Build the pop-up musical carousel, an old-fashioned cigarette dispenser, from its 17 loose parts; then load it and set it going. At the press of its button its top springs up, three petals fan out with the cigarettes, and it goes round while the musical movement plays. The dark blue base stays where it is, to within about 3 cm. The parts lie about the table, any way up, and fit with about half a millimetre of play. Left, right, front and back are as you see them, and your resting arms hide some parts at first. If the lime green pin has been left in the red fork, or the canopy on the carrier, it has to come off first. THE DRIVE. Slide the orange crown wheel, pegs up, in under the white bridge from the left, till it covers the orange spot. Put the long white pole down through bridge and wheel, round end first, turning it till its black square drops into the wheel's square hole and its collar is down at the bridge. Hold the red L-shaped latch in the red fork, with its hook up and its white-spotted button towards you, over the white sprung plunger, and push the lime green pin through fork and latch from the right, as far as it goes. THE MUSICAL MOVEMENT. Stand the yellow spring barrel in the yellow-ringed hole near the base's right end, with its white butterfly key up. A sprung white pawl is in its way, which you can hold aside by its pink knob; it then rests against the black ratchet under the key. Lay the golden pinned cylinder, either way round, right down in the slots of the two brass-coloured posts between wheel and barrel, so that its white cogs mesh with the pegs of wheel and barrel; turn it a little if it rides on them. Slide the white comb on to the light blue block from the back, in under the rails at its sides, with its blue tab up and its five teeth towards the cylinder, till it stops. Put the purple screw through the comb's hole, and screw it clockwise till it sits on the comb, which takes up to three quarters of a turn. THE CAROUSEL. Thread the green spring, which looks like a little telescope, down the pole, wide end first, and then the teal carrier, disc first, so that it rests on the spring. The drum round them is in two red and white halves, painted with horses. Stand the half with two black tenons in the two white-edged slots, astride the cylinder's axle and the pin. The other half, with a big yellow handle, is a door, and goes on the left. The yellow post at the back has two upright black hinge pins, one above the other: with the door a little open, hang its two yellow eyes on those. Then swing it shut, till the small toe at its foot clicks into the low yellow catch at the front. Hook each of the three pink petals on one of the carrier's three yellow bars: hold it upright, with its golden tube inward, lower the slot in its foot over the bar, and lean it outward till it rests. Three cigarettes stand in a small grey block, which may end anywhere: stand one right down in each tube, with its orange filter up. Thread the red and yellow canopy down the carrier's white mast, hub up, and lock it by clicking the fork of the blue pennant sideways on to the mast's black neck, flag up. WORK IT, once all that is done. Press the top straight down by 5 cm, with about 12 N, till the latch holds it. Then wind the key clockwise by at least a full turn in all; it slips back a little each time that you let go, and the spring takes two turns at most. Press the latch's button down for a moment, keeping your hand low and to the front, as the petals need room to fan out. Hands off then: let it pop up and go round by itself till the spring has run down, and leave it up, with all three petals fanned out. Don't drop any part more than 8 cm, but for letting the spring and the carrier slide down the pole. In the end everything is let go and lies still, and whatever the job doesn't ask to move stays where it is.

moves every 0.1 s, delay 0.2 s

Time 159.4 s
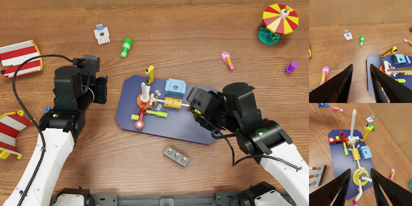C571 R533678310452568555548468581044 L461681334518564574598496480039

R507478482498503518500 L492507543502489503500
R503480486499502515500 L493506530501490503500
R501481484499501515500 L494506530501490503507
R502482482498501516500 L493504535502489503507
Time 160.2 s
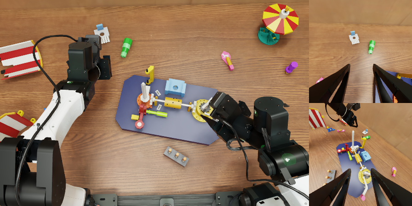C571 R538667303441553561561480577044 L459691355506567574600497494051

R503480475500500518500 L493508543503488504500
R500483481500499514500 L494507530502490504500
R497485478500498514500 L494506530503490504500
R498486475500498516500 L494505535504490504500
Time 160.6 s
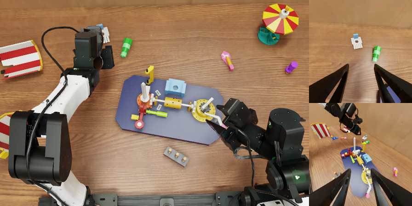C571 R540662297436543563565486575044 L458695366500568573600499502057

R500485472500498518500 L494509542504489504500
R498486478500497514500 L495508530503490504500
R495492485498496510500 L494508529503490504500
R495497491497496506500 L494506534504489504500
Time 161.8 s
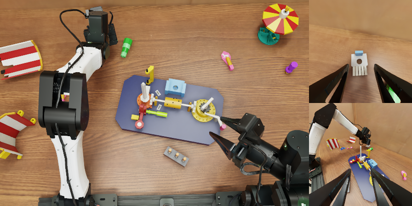C571 R540657289428530562565497576044 L455707393486565574598501518057

L494504509501495504500
L494503510501495504500
L493503510502495503500
L492503509501495503500
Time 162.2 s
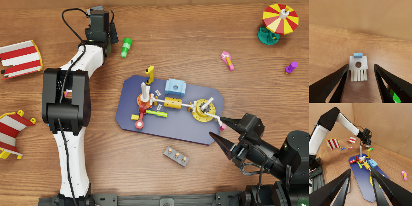C571 R540657289428530563565497576044 L455709396485565574598501519057

L493503506501495503500
L493501504501495503500
L493500502501495503500
L493499502501495503500
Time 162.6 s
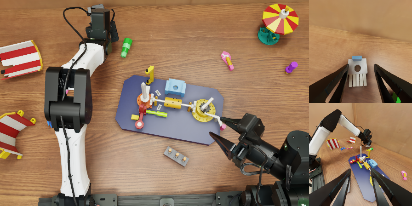C571 R540657289428530563565497576044 L455710398485565574598501519057

L493500502501495503500
L493500502501496503500
L494501501501496503500
L497500500500498502500
hold
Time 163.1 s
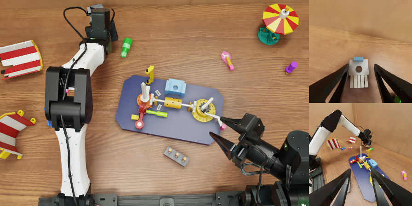C571 R540657289428530563565497576044 L453710398481564574598503522057

L500498501
hold
hold
hold
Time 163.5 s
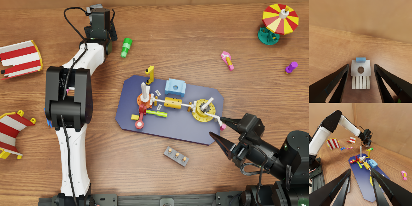C571 R540657289428530563565497576044 L453710398479564574597504523057

hold
L499503504500500501500
L498506508
L497508508500499502500
L496509506
L495508505
L495506506
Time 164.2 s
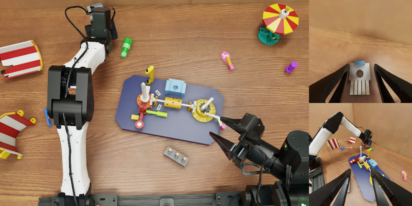C571 R540657289428530563565497576044 L453712401479563575597505524057

L495504504
L495506504
L494507504
L494506503
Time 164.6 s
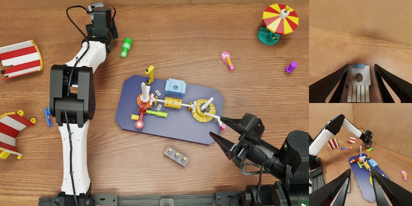C571 R540657289428530563565497576044 L453713403479563575597504524057

L494505500
L494503500
L494502500
L494502499
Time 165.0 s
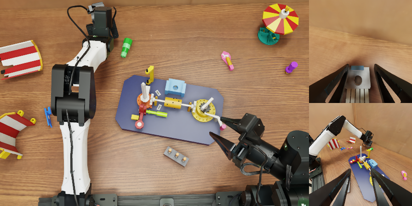C571 R540657289428530563565497576044 L453714404479563575597504524057

L494502499
L495502499
L497502499
hold
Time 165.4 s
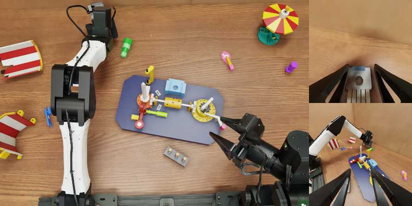C571 R540657289428530563565497576044 L452714404478563574597505524057

hold
hold
L500500500499500500460
L500500500499500500460
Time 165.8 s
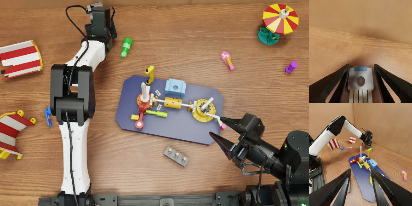C571 R540657289428530563565497576044 L451715404478563574597506524057

L500500501500500500464
L500499501501500500477
L500499500501500500477
L500500500500500500477
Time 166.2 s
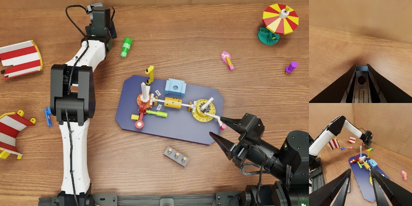C571 R540657289428530563565497576044 L451715404478564574597506524023

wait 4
L500491500
L500482500
L505468500501501500490
L510456501502502499490
L524453502503505499490
L538450503505508499490
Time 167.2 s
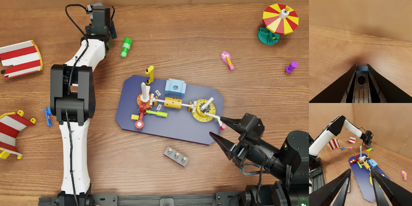C571 R540657289428530563565497576044 L451715403477567571597508524023

L549447505507511499490
L544451505507510498490
L545453503507511498490
L545455501506511497490
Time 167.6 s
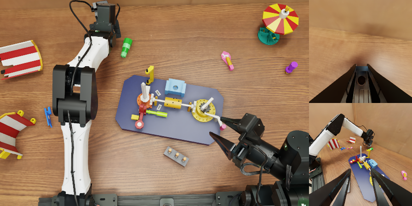C571 R540657289428530563565497576044 L460711402481568571598509517023

L549456499506512497490
L542457500506510497490
L546457498506511497490
L548457497506512497490
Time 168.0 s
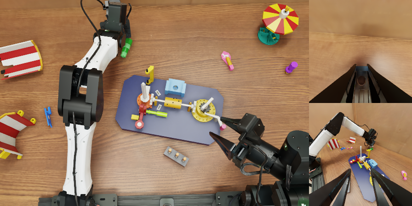C571 R540657289428530563565497576044 L470709401487568573599509509023

L553457495505513497490
L544459496505511497490
L546459495506512496490
L547459494506512496490
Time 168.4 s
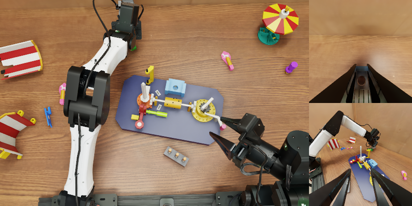C571 R540657289428530563565497576044 L482708399494568573600509500023

L552459491506513496490
L544461493505511496490
L545462491505511496490
L546463490505512496490
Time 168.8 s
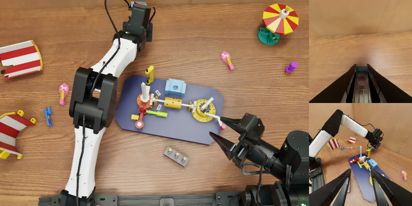C571 R540657289428530563565497576044 L493707397501568573599508491023

L550463487505513496490
L543463490505511496490
L544464487505511496490
L545465486505512496490
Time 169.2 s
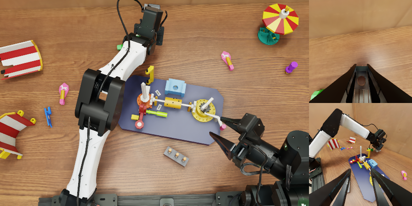C571 R540657289428530563565497576044 L503707393508568573598508482023

L550467483505513496490
L542467486505511495490
L543470483505511495490
L543473481504512496490
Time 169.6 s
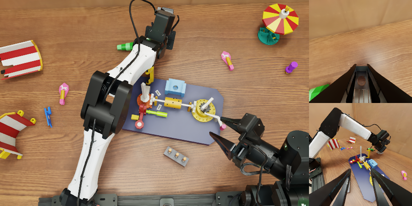C571 R540657289428530563565497576044 L514707389515568572596508473023

L546477476503513496490
L538478479502511497490
L539480476502512497490
L539481475502512497490
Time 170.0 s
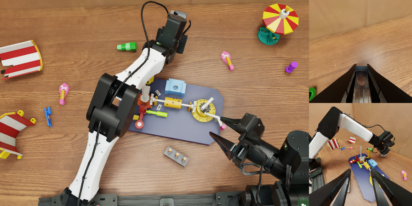C571 R540657289428530563565497576044 L525706385522567571593508464023

L544484471502513497490
L536482476502511496490
L537483474501512496490
L535486474501511497490
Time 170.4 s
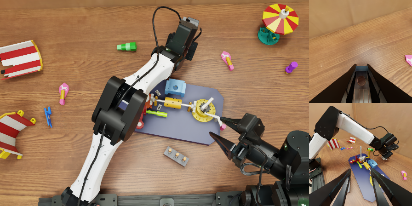C571 R540657289428530563565497576044 L535707379528566569589508456023

L535486474501511497490
L534490474501511497490
L529493476501510497490
L521495481500507497490
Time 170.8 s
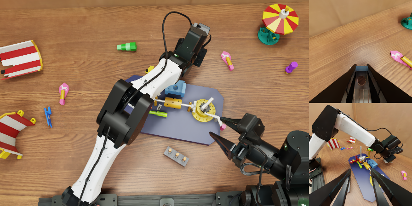C571 R540657289428530563565497576044 L543708374534565567586508449023

L513498486499505498490
L510500489499504498490
L509503489499504498490
L508507488499504498490
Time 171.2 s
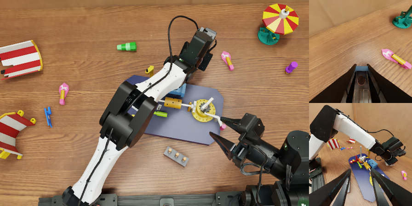C571 R540657289428530563565497576044 L546708373537564567584507447023

L507511487498504499490
L507513487497504500490
L508513488497504499490
L508513488498504499490
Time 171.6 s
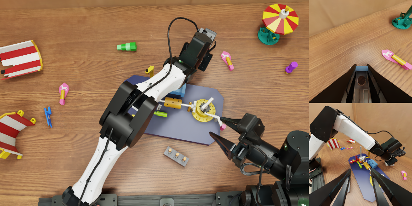C571 R540657289428530563565497576044 L546709373538563568584507447023

L507513487497504500490
L506514487496504501490
L507513487496504501490
L507512487496504500490
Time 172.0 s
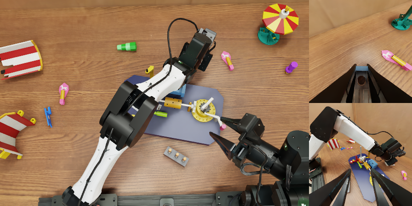C571 R540657289428530563565497576044 L546709373538562569584507447023

L507511487496504500490
L506510488497503500490
L505506492498502500490
L503503496
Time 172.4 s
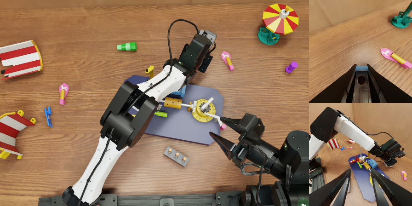C571 R540657289428530563565497576044 L547711371540564566583506445023

hold
hold
hold
hold
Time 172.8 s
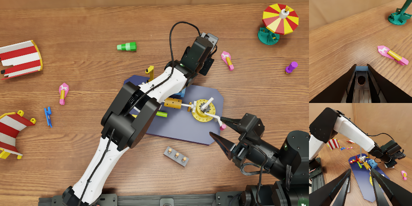C571 R540657289428530563565497576044 L548712369541564565582505443023

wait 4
L498503500
L498506501
L498506501
L499506502501499500490
L499506502
L499505502501498500490
L499503501
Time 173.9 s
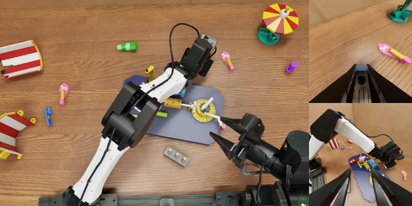C571 R540657289428530563565497576044 L548714369540565565582505443023

hold
hold
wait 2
L499500501501499500517
L499500501501499501517
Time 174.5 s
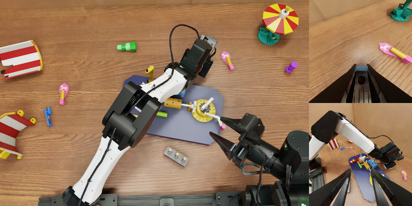C571 R540657289428530563565497576044 L548715369540565565582505444023

L499500501500499501514
hold
hold
hold
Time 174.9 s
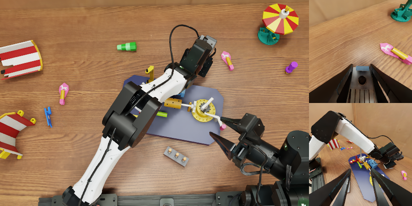C571 R540657289428530563565497576044 L547715370539564566583506445039

R501506511498500497500 L498494494
R503512521497499495500 L494487488
R505518533495499493500 L489478480
R506518537496498491500 L486467475
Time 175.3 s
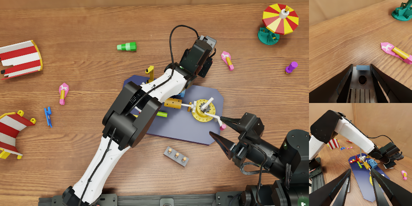C571 R540659291428533562565498576044 L547716369539565565583506445039

R504513533498497491500 L488462478
R504510533500497491500 L488450482503501497500
R504510534501496491500 L487440485504500496500
R504512537500496491500 L485434485504500496500
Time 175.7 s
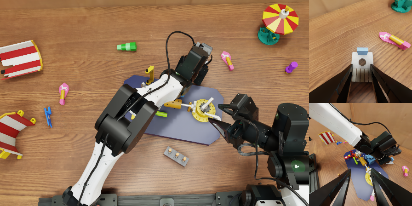C571 R542667302431544557564501577044 L541714360537569563583507444039

R503507526501497493500 L490444491504500495500
R503507526502498493500 L489447491503500495500
R504506531502498492500 L486451487502500497500
R505512538499497491500 L483447483501501497500
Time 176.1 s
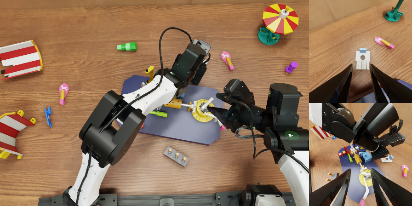C571 R543673311433552553562500579044 L538701356538567564583506444039

R503509528500497493500 L489450489503501495500
R503509527500497493500 L489448488504501494500
R503510531500497492500 L485452483502501496500
R504514537498497491500 L480451479501501496500
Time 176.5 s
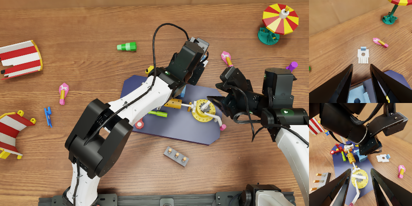C571 R545677321436559550561499580044 L534691351538567564583506445039

R503512526498498493500 L487455486503501495500
R503512526498498493500 L485455485503501494500
R503512530498497493500 L480460480501501495500
R503517537497497492500 L475458475501501495500
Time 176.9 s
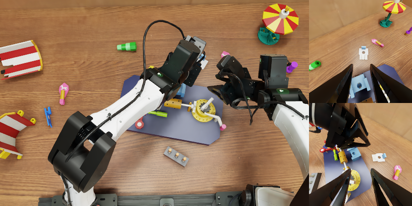C571 R547682330440566546560498580044 L530681346538567564583506444039

R501513526498497493500 L482461484502501494500
R501513526498497493500 L481461483503501494500
R500514530498496493500 L477466478502501495500
R500519537497496492500 L472465472501501496500
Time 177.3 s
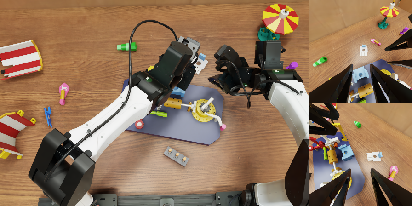C571 R549687340445572542559498581044 L524673339539567564583505444039

R499516525497496494500 L480466481502501495500
R498515525498496493500 L480466481503501494500
R498515529497496493500 L477471476502501495500
R498520536497496492500 L471470470502501495500
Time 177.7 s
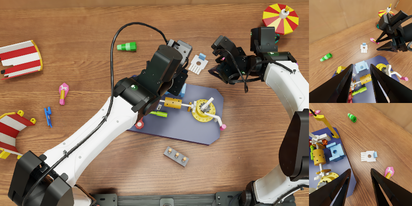C571 R551692349450578538558498582044 L518666333540566564583504444039

R497518525497496494500 L479471479503501495500
R497518522497496494500 L479472478503501495500
R496516524498496494500 L476476475502501495500
R496518530498496493500 L472475469502501495500
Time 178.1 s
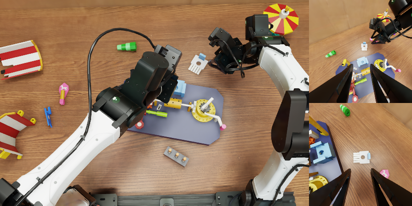C571 R553697358454583533556498583044 L511659325541564565583503445039

R495517519497497495500 L479475478504501495500
R491520514499497497500 L480477477504501495500
R487522511500497498500 L476482473503501496500
R483527512500497499500 L471481468503501496500
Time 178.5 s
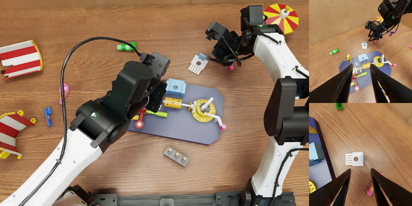C571 R553701365459586531555497583044 L504653318542562566584502445039

R485522508 L479480477504501495500
R489515504 L479482476505502496500
R492506504 L476489472504502497500
R493503504 L471488466504502497500
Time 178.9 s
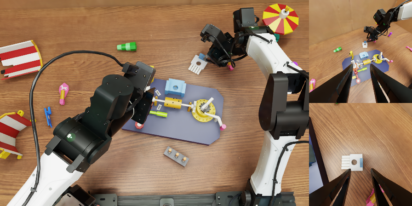C571 R551707367459587529554497584044 L497649310543559568584501446039

R493503504 L480486475505502497500
R493504504 L481489475505502497500
R493504503 L478497472505502498500
R495505500 L472497466506501498500
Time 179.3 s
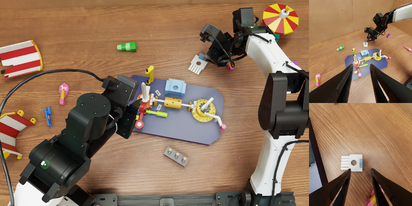C571 R550707368459586530553495584044 L489645302544555571585501447039

R497502500 L480493474506502497500
L481497475506502498500
L479505472505502499500
L476507467506502499500
